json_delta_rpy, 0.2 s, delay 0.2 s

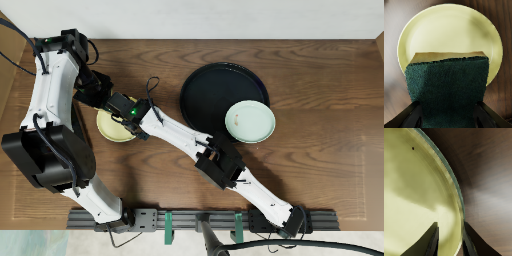R 314 238 37, 14 26 -96, -51 -81 -30, 21. L 365 324 167, -1 -1 -100, 92 -38 0, 41. Camera 63 36 787, 32 0 -95, 1 -100 0

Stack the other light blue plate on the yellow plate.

{"right": {"position": {"x": -3.8, "y": -32.4, "z": 24.0}, "rotation": {"roll": -0.8, "pitch": 0.2, "yaw": -4.2}, "grip": 0.33}, "left": {"grip": 0.34}}
